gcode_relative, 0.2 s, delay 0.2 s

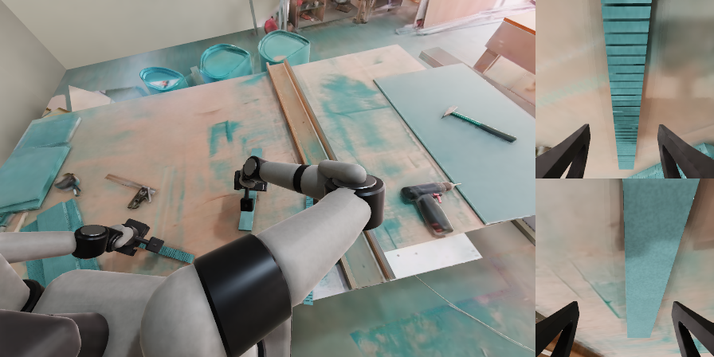R 432 -75 59, 34 -1 -94, 3 100 0, 74. L 192 318 45, 6 29 -96, -98 20 0, 53. Camera 41 -221 733, 53 12 -84, 8 -99 -9

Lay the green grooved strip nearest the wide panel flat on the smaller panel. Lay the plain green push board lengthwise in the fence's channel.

T1 G91 G1 X4.1 Y2.6 Z-2.2 A0.0 B0.0 C0.2 S76.3
T2 G91 G1 X0.0 Y0.0 Z0.0 A0.0 B0.0 C0.0 S54.5
